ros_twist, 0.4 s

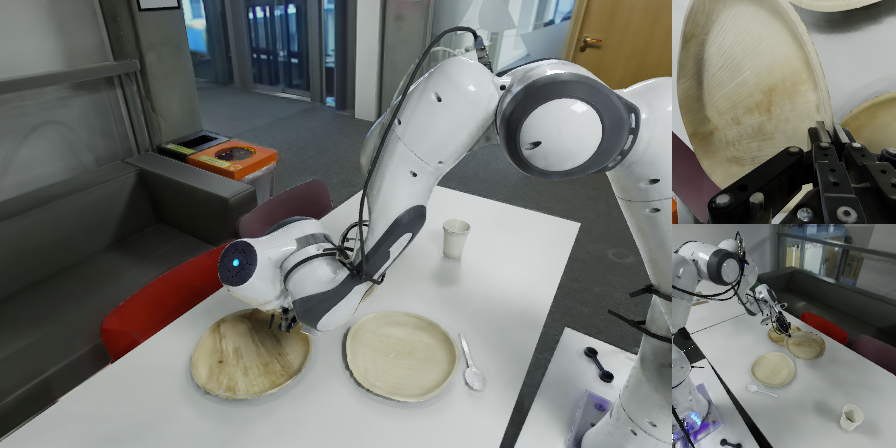R 615 89 97, 18 -60 -78, -23 75 -63, 6. Camera 131 591 727, 53 -67 -51, -78 -62 0

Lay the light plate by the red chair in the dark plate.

twist: {linear: {x: 0.018, y: 0.119, z: 0.002}, angular: {x: 0.01, y: 0.00, z: 0.08}}
gripper: {position: 0.000}
